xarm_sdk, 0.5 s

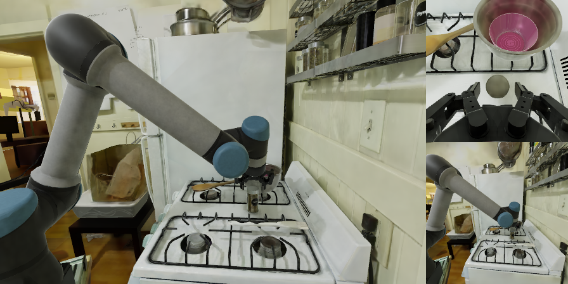R 642 194 102, 17 50 -85, 94 -33 -1, 61. Camera 372 -487 429, 18 96 -21, 98 -19 -4
arm.set_servo_cartesian([642.1, 193.8, 101.7, -179.3, -31.7, 70.2])
arm.set_gripper_position(613)

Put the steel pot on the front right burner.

arm.set_servo_cartesian([656.6, 200.9, 133.8, -171.0, -24.7, 42.9])
arm.set_gripper_position(614)
